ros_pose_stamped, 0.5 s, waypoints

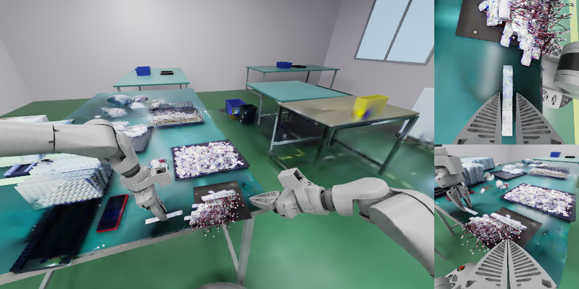R 334 -106 106, 51 64 -58, 78 -63 0, 0. L 340 233 18, 8 -25 -97, -94 -33 0, 27. Base. Camera -115 26 598, 87 0 -50, 0 -100 0
right_pose: {position: {x: 0.3336, y: -0.1061, z: 0.1060}, orientation: {x: -0.802, y: -0.382, z: -0.414, w: 0.199}}
right_gripper: {position: 0.0000}
left_pose: {position: {x: 0.3402, y: 0.2329, z: 0.0183}, orientation: {x: 0.808, y: -0.575, z: 0.106, w: 0.077}}
left_gripper: {position: 0.0275}
base: {forward: 0.0000, left: 0.0000, turn_left: 0.000}

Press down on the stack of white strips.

right_pose: {position: {x: 0.3635, y: -0.0661, z: 0.0860}, orientation: {x: -0.804, y: -0.380, z: -0.412, w: 0.198}}
left_pose: {position: {x: 0.3502, y: 0.2129, z: 0.0583}, orientation: {x: 0.807, y: -0.575, z: 0.108, w: 0.076}}
left_gripper: {position: 0.0276}
base: {forward: -0.0003, left: 0.0001, turn_left: 0.000}
